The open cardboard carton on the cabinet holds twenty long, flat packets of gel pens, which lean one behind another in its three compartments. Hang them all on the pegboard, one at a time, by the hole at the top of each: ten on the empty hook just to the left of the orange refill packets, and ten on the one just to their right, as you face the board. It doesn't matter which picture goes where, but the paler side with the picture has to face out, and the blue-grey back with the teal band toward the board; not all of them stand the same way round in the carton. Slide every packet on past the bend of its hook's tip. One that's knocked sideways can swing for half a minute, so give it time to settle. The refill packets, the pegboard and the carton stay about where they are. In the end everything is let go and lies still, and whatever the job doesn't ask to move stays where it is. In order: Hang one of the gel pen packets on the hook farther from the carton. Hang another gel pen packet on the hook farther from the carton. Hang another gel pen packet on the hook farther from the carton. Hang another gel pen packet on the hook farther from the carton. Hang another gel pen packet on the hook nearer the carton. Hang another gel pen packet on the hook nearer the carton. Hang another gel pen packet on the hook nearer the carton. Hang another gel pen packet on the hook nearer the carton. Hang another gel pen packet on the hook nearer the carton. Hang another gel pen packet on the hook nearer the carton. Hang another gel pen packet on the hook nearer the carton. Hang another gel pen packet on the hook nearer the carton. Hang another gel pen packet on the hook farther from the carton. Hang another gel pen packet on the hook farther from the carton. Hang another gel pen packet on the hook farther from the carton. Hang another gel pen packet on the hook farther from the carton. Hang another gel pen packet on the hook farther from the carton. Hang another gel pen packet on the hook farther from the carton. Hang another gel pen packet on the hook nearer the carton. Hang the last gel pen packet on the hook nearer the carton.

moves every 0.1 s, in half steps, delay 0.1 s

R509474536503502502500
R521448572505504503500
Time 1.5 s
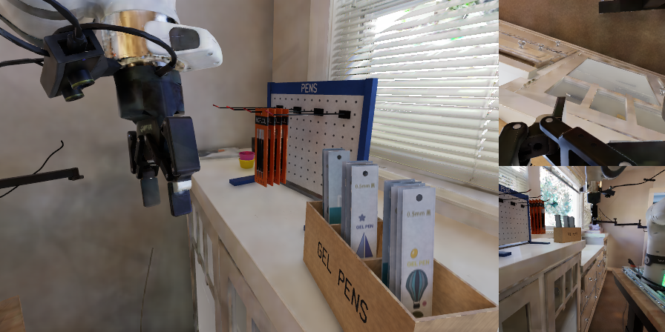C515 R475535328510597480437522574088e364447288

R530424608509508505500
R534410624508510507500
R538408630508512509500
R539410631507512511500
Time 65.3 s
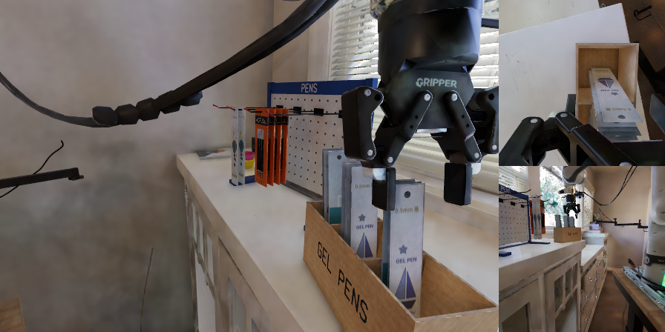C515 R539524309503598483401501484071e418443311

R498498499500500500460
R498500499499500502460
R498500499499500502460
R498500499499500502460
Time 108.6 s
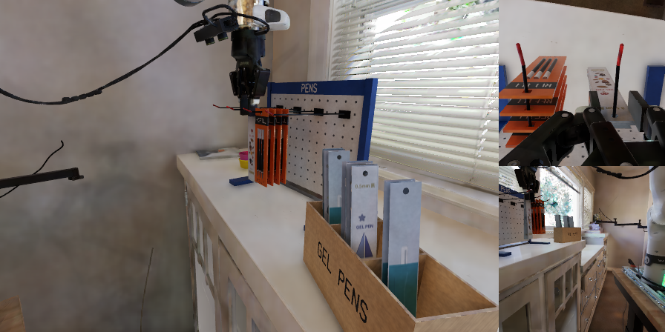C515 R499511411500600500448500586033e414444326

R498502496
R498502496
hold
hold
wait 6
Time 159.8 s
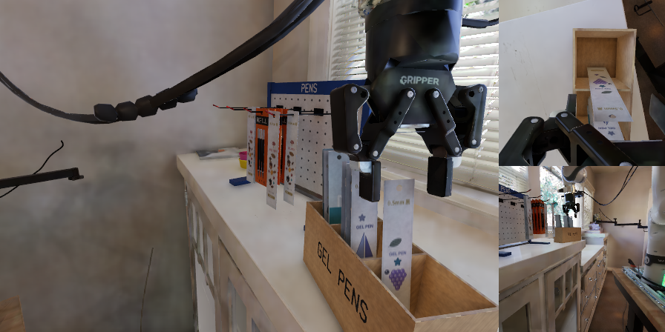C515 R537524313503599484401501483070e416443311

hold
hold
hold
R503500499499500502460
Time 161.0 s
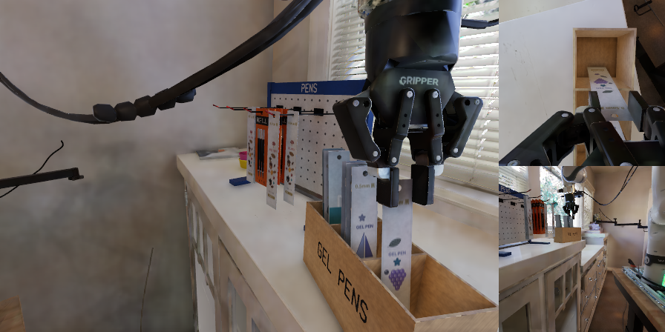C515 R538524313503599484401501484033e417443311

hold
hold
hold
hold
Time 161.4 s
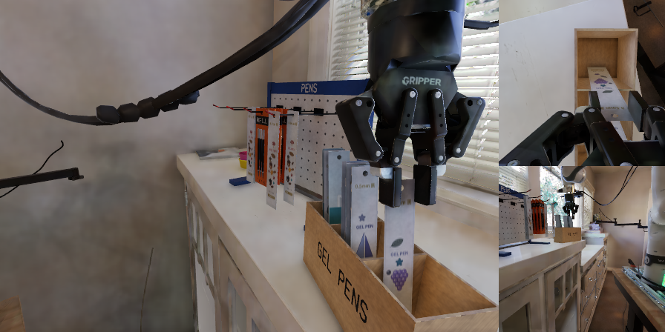C515 R538524313503599483401500484033e417443312

hold
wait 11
R497486498
R498472496
R499426502
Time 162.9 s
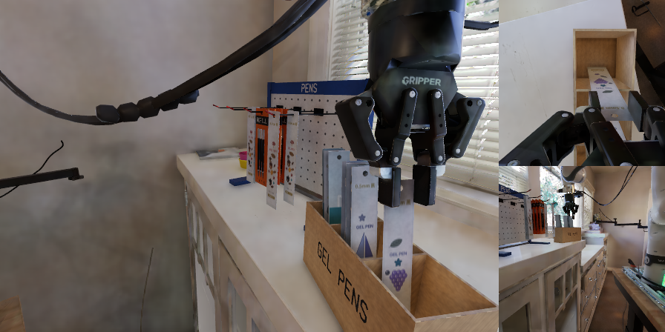C515 R537523313502599483401499484033e417443312

R500380507
R502394508
R504426509
R503466506
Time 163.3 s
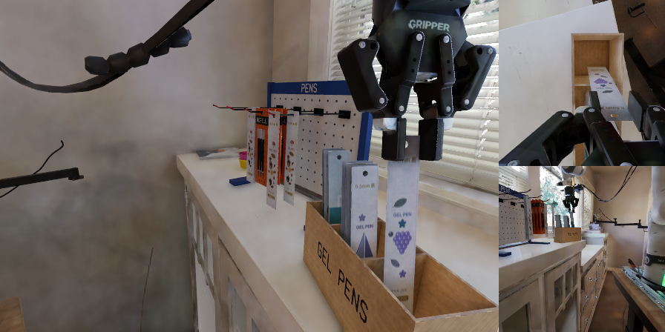C515 R537510313502599483401499485033e417443311

R503492506
R503498506
R504498505
R504498505
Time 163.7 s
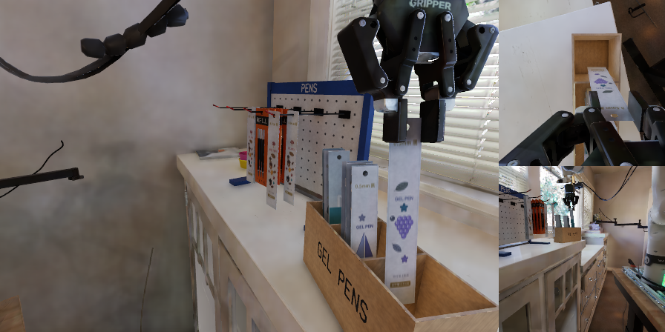C515 R537509313502599483401499484033e416443311

R504498505
R505498503
R505498503
R504498500
R504500500
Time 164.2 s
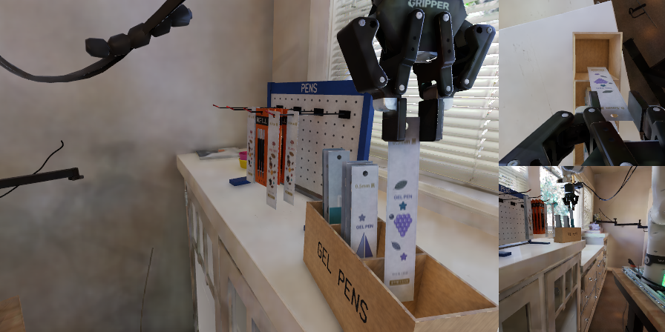C515 R537508313502599483401499484033e416443311

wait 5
R501456505
R499410509
R471400506501512498490
R442412501504522498490
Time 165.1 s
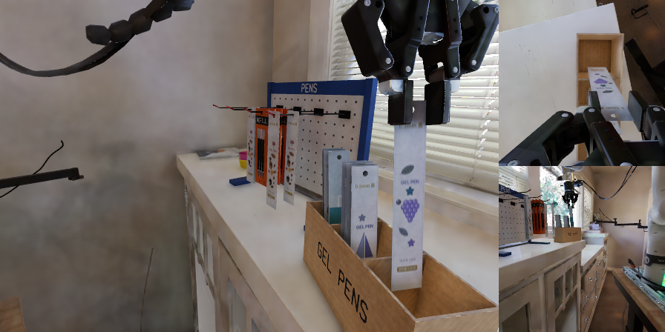C515 R538500314504598483401501484033e416443311

R431442499503526499490
R409466498503534499490
R393482501502540497490
R400494502501536498490
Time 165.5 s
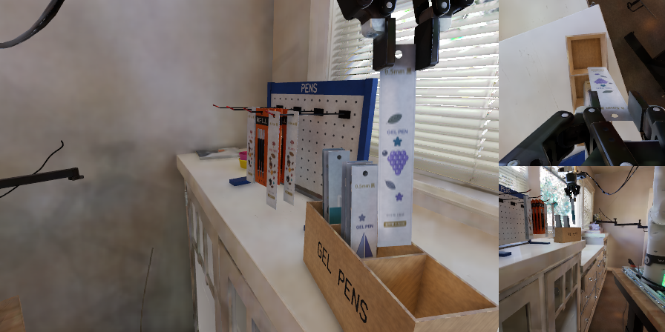C515 R531492314504599485400503498033e411441310

R401508523501538498490
R406518543501542498490
R422522543500536500490
R428528553500538500490
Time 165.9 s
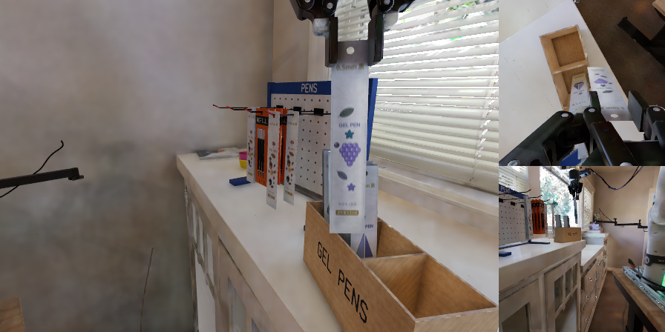C515 R521492319502599487401504516033e403440307

R431530559503540499490
R436528555503538499490
R435530564505538499490
R433530572508542498490
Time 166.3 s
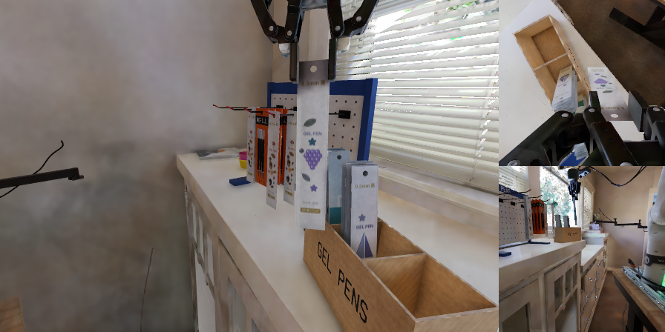C515 R515496327500599487406504533033e399439307

R440528564509538496490
R439530569509540496490
R440532572509542496490
R444528565509538496490
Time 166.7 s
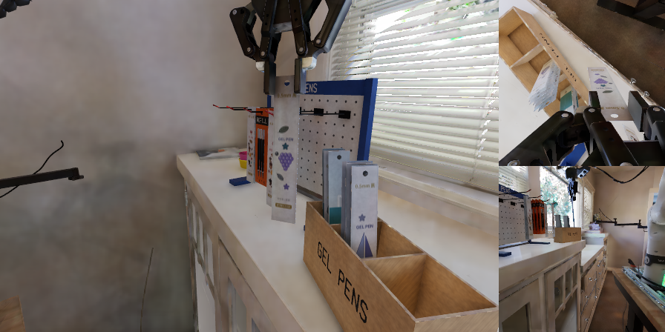C515 R509499338499600490414504550033e396439307

R442530568507540495490
R438532571509542496490
R443528562506538497490
R443530566508540498490
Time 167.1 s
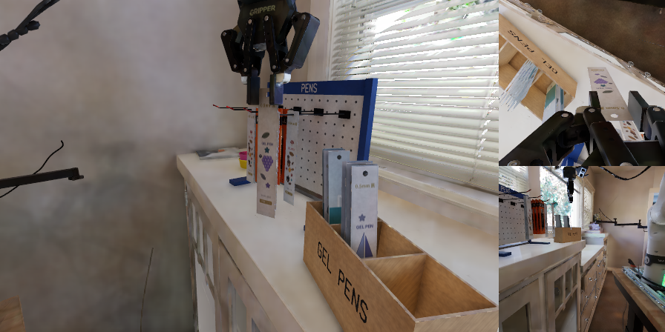C515 R503503348499600494424503565033e394439307

R444530572509542496490
R449528563509538496490
R462526561506536497490
R476522558506532497490
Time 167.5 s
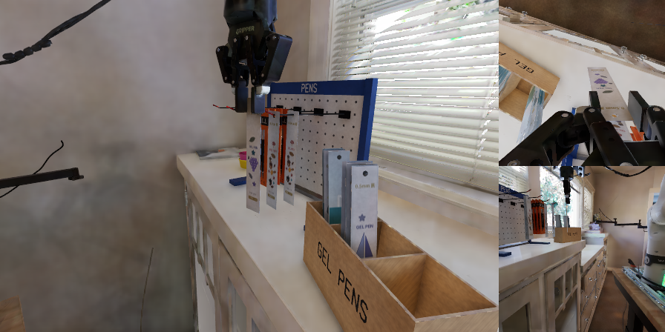C515 R499506359499600497436502577033e392439308

R485520554505528499490
R489518542504522500490
R500516532503516499490
R507514525502512501490
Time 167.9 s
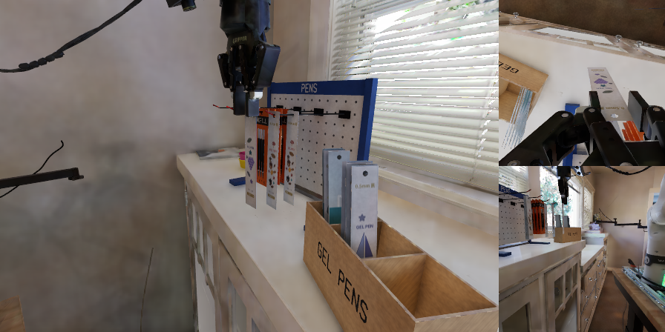C515 R499508365500600499444501583033e393439309

R511508520502510501490
R512506519502508501490
R514502520502508501490
R511502520502506501490
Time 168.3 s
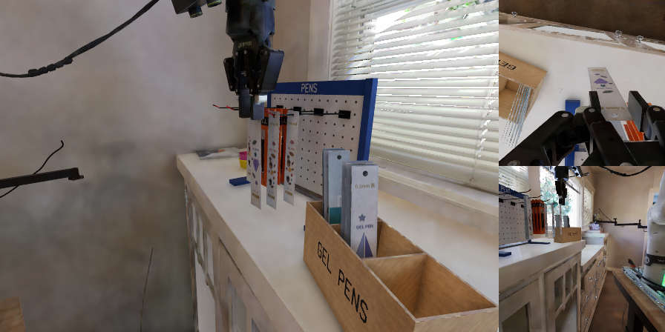C515 R501509367501600499446501584033e395439310

R511502520501506503490
R508502518501506503490
R503502515501506503490
R497502512501506503490
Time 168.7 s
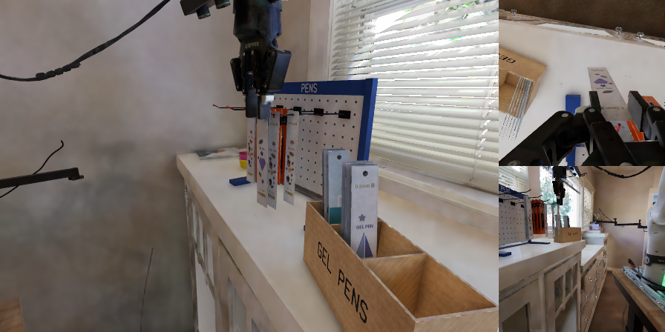C515 R504509368501600499447501585033e397439311

R492502509
R491502508
R490500506
R492500502
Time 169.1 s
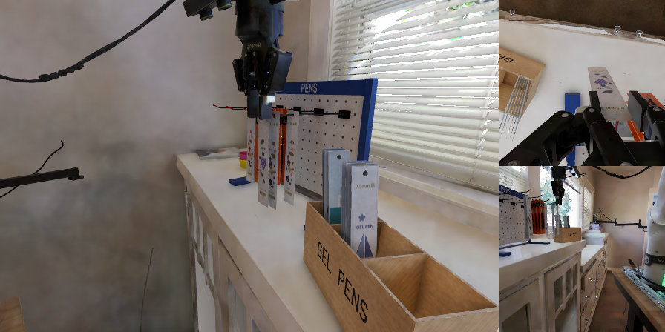C515 R504509369501600500448500586033e398439311

R494500499
R495500497
R495500497
R497500498
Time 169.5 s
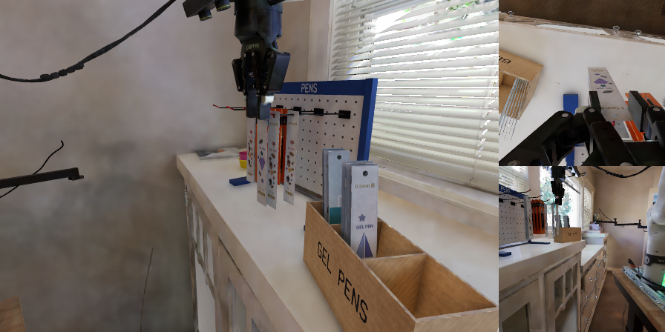C515 R503509370500600500449500586033e398439311

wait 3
R506500501
R511498504
R517498507
R517500507
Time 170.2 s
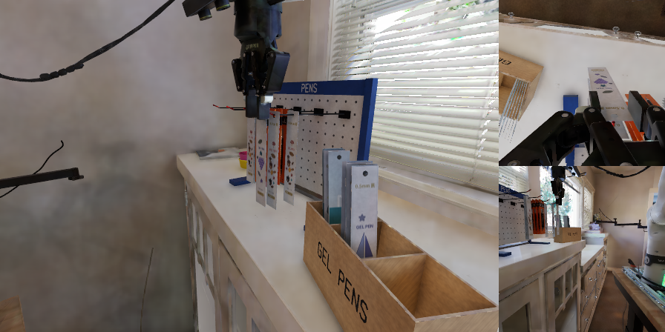C515 R504509370500600500449500586033e398439312

R513502505
R510502503
R506502501
R506500501
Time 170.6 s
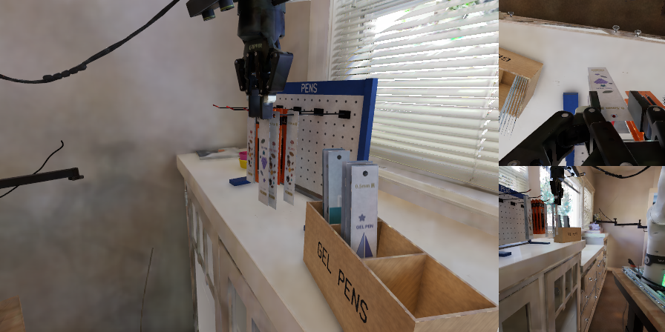C515 R505509370500600500449500586033e400439312

R506500501
R504500500
hold
hold
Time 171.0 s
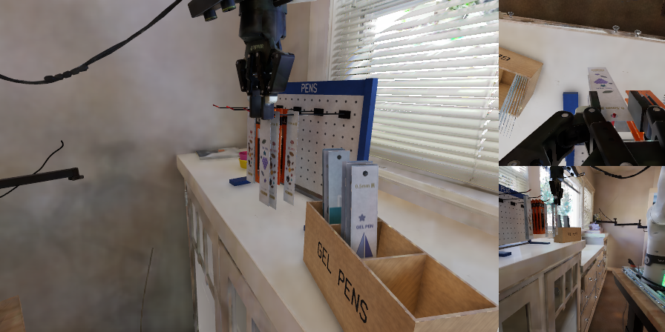C515 R505509371499600500449500586033e400440313

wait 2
R507502504
R512508507
R519510511
R524514514
R526512515
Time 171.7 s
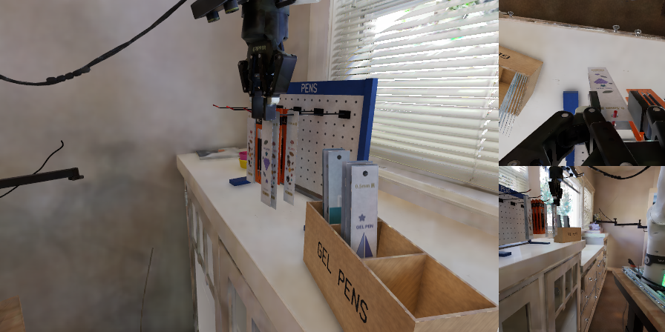C515 R506510371499600500449500586033e402440313

R526510515
R526508515
R526506515
R525504517
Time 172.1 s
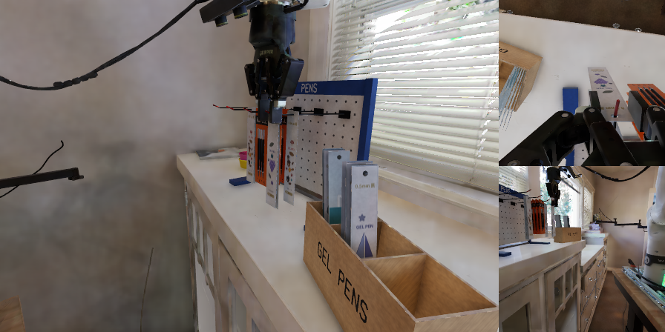C515 R509511373499600500449500586033e405440315

R523504516
R519504511
R512504507
R507504504
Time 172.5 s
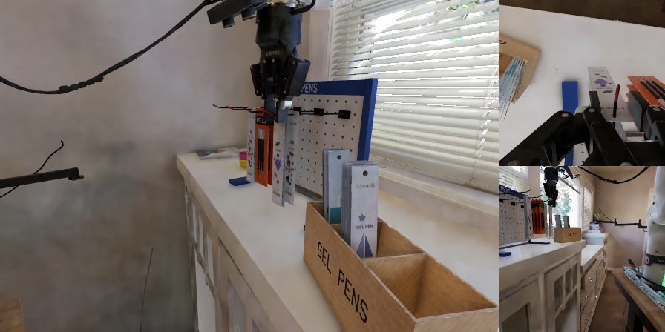C515 R512511375499600500449500586033e407441316

R503504502
R502504501
R502504501
R502504501
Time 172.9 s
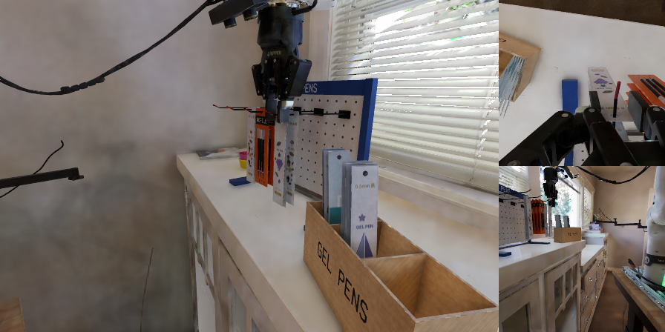C515 R512511375499600500449500586033e408441316

R502504501
R503504499
R503502499
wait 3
R499502497498500499517
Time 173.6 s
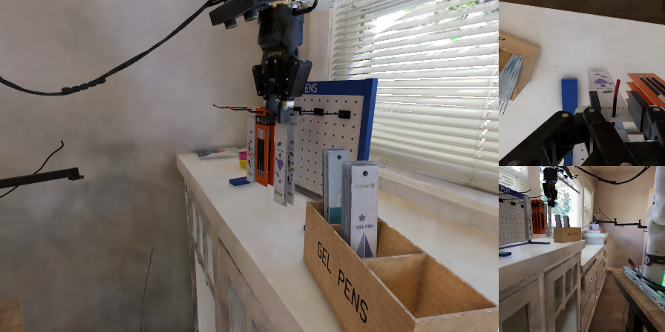C515 R512511375499600500449500586033e408441317

R499502497498500499517
R499502497498500499517
R499502497498500499509
R499502497
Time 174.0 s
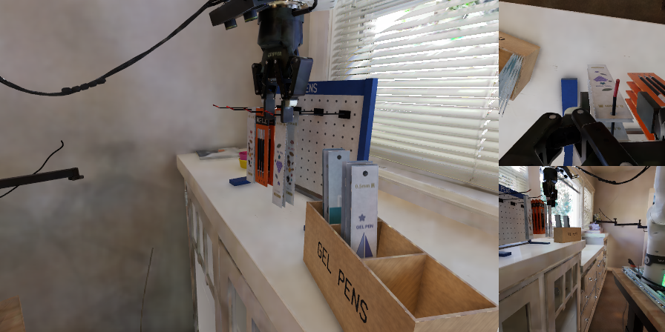C515 R512511375500600500449500586050e408441317

hold
hold
hold
hold
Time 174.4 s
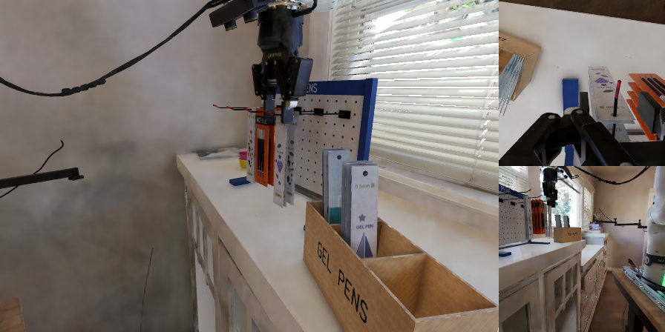C515 R512511375500600499449500586050e408441316

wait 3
R498478499
R498458499
R498432499
R497410498
R505426475498484503520
R517450454494466506520
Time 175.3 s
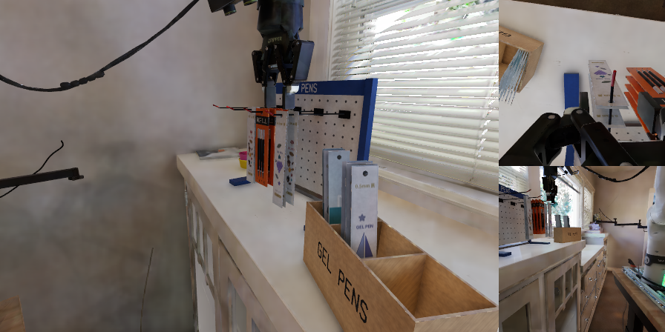C515 R513502375502600500448501586052e407441316

R525476436492452507518
R532492426491446508509
R536496426490442510500
R538498427490440510500
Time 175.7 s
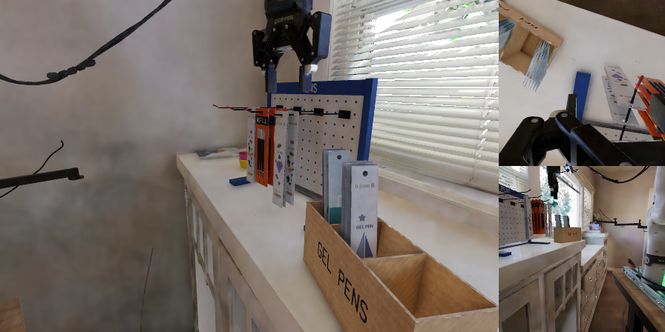C515 R517500365502600496430504571070e408441315

R538496430491440511500
R538496430491440511500
R538498430492440509500
R539500428491440508500
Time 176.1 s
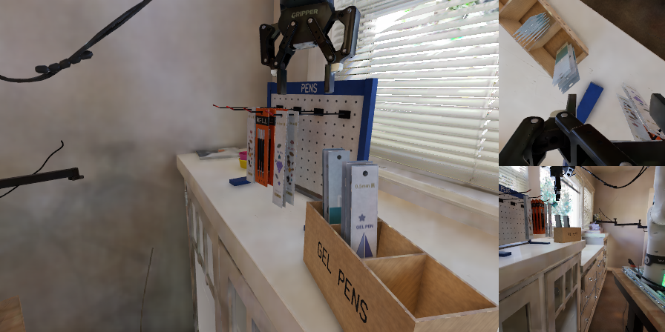C515 R522500354501600492413505548070e410441315

R539506425491440508500
R540512424492440509500
R542524423492442509500
R547534423493442508500
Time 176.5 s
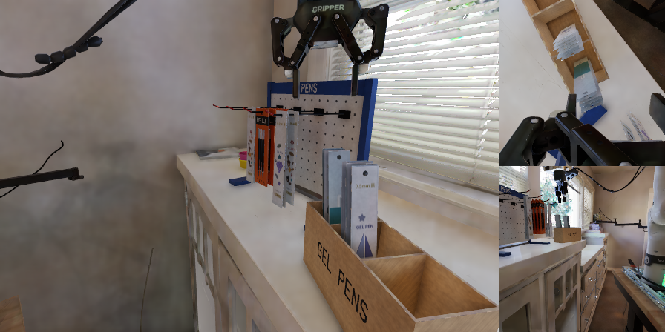C515 R526502343501599487402504522070e412442314

R539528444494456506500
R536538447495458504500
R535546444495458504500
R531546446498460503500
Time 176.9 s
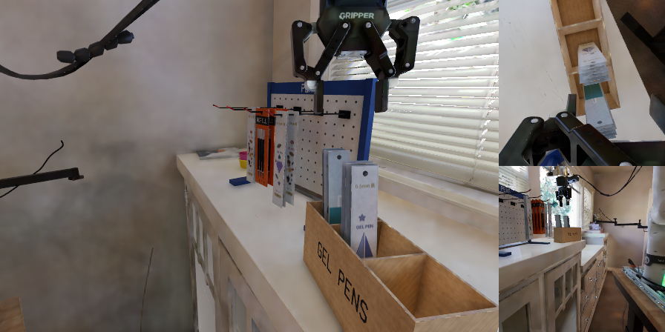C515 R532507334502599484400502501070e414442314

R525554452498468503500
R519554463498476503500
R514552471499482502500
R512542479501486503500
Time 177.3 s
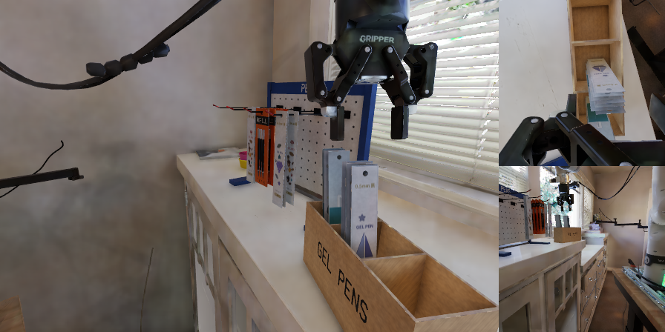C515 R534515328503598483401501488070e415443313

R509536484501490503500
R508530486502492501500
R506526490
R506524490
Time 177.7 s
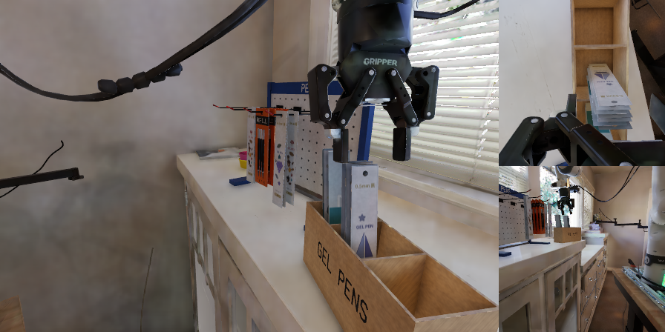C515 R535519327503598483401501486070e416443313

R506524490
R506522490
R506522490
R506518490
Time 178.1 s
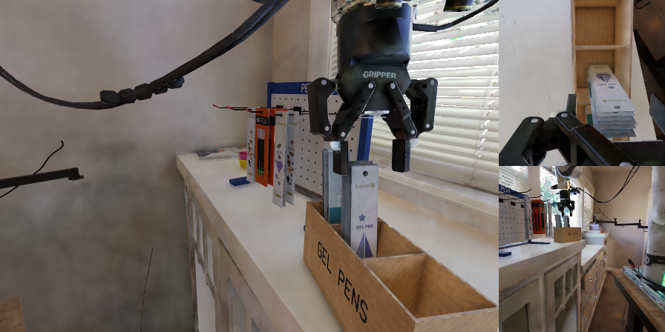C515 R535522326503598483401501485070e416443313

R506512490
R507506492
R507504492
R507502492
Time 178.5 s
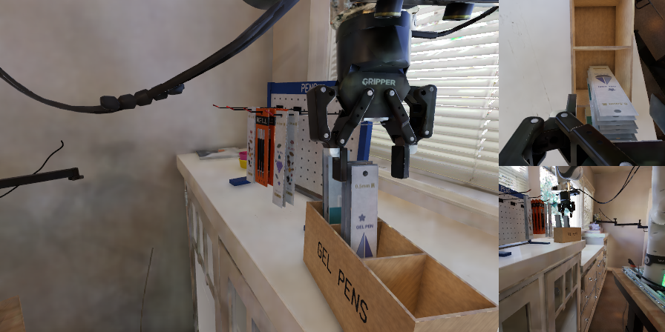C515 R535524326503598483401501485070e416443313

R506502494
R504502498
R503502502
R501502505
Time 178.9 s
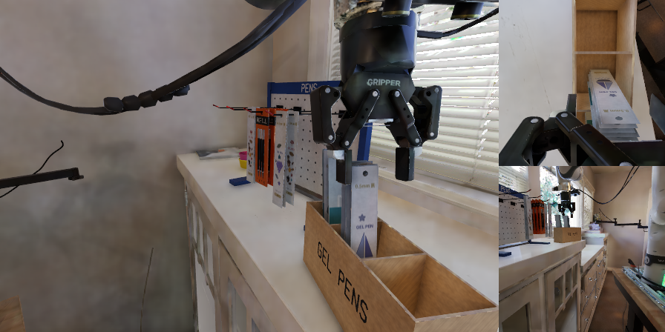C515 R535524324503598483401500484070e416443313

R501500505
R501498505
R501498505
R501498503
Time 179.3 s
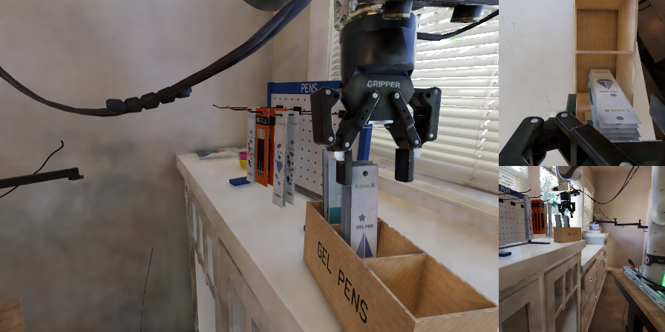C515 R535524325503598483401500483070e416443313

hold
hold
hold
hold
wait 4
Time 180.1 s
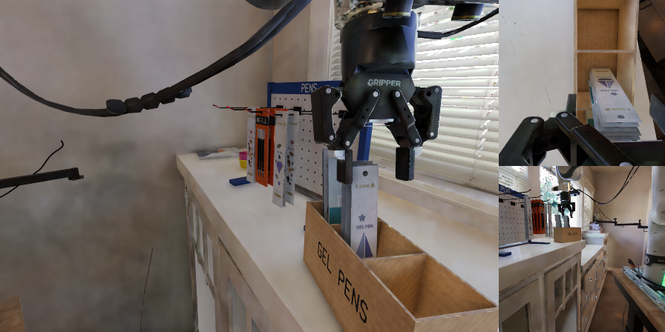C515 R536524325503599483401501484070e416443313

hold
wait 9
R500500500499500502460
R500500500499500502460
R500500500499500502460
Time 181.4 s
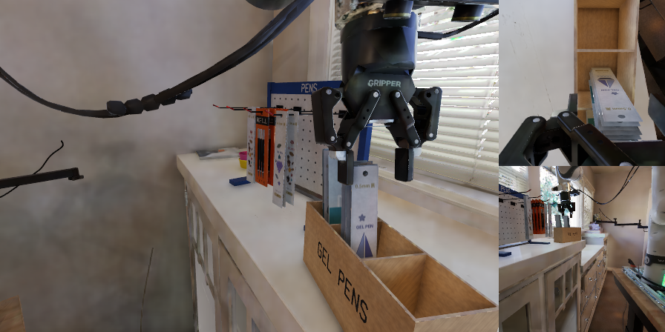C515 R536524325503599483401501484059e416443313

R497500501499500502461
R497498501500500500470
R497498501500500500479
R497498501500500500486
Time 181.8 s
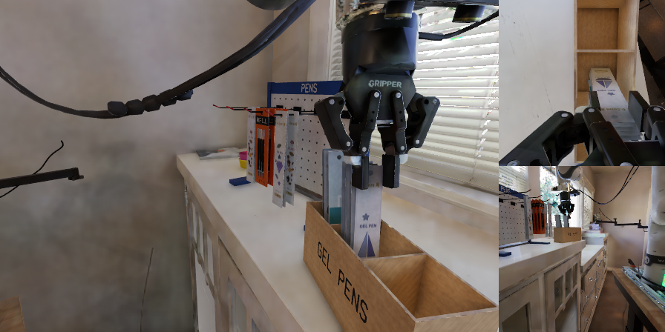C515 R536524325503599483401500484033e417443313

R497498501500500500486
R497498501500500500486
hold
R500500500
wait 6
R498486499
R499472497
R499426502
R499384506
R498400508
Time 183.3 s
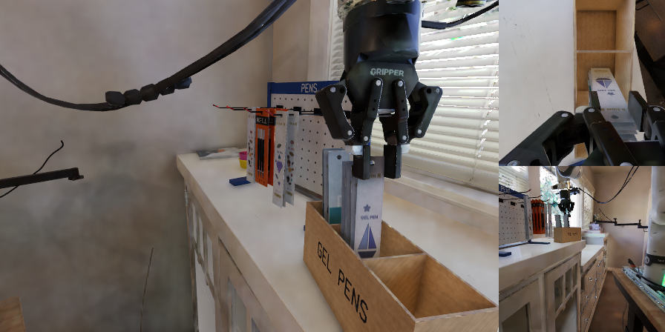C515 R536517325502598483401499485033e417443313

R498432508
R498472503
hold
R500506500
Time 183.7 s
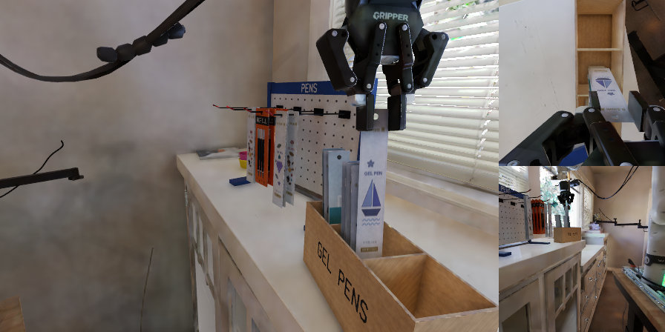C515 R535508326503599483401500484033e416443313

R502506501
R502504501
hold
hold
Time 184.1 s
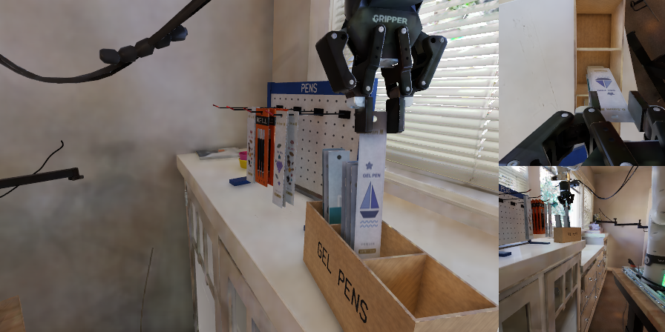C515 R535509326502599483401500484033e416443313

hold
hold
R501454503
R499408509
R473398507499512497490
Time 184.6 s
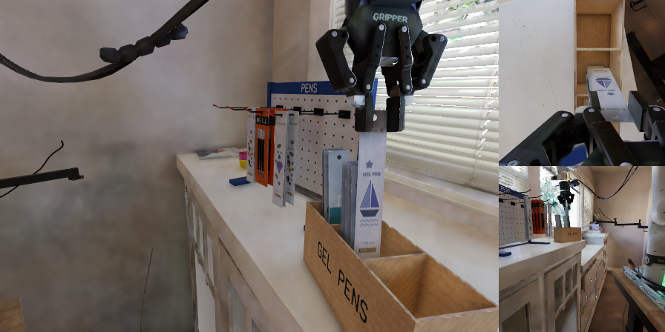C515 R535505326502599483401499484033e415443313

R448410502500522496490
R442440496500526496490
R425466494501534494490
R411482494501540494490
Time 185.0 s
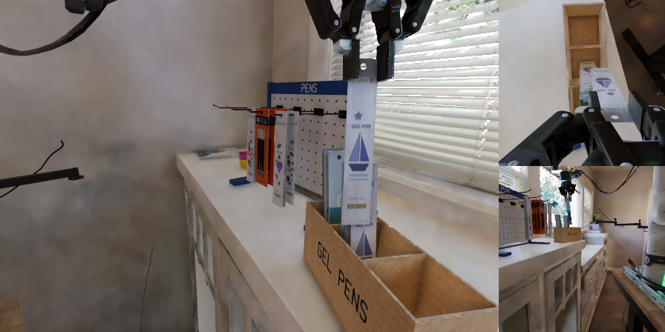C515 R529493327503599484400501493033e412442312

R417494496501536494490
R416508514501540494490
R416518532503546495490
R421530553506552494490
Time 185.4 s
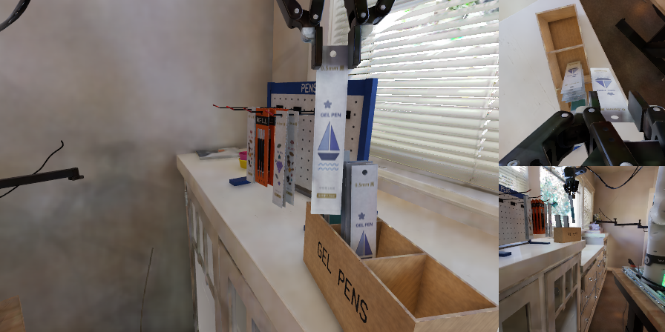C515 R520492328501599485401503512033e404440310

R424538567506554494490
R429540570506556494490
R436542571507556492490
R440542572508556491490
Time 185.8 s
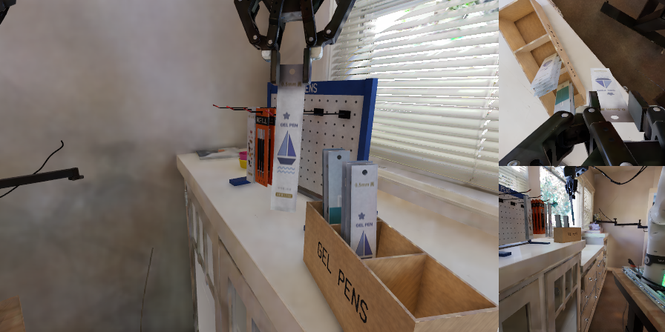C515 R510497339497599489407502537033e399439309

R441540570508558491490
R441540570508558491490
R441540570508558491490
R443540571508558491490
